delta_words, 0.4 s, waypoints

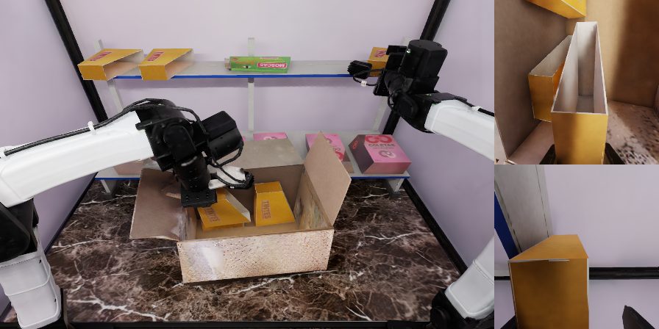R 379 247 703, 21 -2 98, 1 -100 -2, 73. L -99 439 403, 4 94 34, 12 33 -93, 31. Camera 653, -1 65 76, 100 1 0

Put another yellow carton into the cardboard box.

R left 5 down 10 away 7 tipnear 1 ccw 1 close 44 L left 6 down 52 away 16 tipnear 5 tipleft 3 close 3
